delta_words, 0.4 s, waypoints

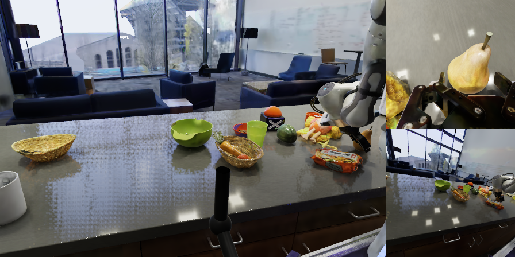R 724 451 989, 66 74 14, 3 15 -99, 88. Camera 475, 0 35 94, 100 0 0

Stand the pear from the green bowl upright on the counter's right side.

R left 30 up 39 near 4 tipaway 0
